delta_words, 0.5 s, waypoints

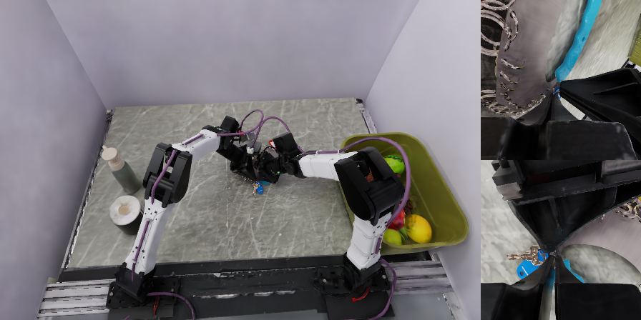R 58 847 507, -67 69 26, 36 0 93, 3. L 36 853 514, 72 69 -12, 67 -73 -17, 2. Camera 881, -1 82 57, 100 2 0

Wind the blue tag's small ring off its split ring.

R right 4 down 1 near 7 tipaway 1 tipleft 7 close 3 L right 1 up 4 near 5 tipaway 1 cw 1 tipleft 3 close 2
